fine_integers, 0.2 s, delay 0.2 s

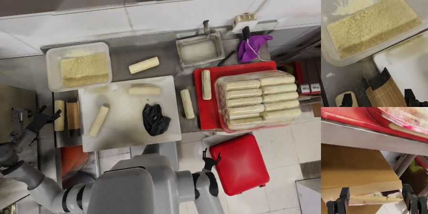R 19 -405 -22, 88 -46 -16, -36 -83 43, 72. L 359 434 184, 74 -30 -60, -37 -93 1, 72. Camera 246 -100 952, 9 -1 -100, -11 -99 0
1882,-40487,-2175,20251,-270,15431,7240,35944,43405,18401,26131,-4966,13016,7240

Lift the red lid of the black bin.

-1730,-42859,-7202,21619,-989,13015,7240,35944,43405,18401,26131,-4966,13016,7240
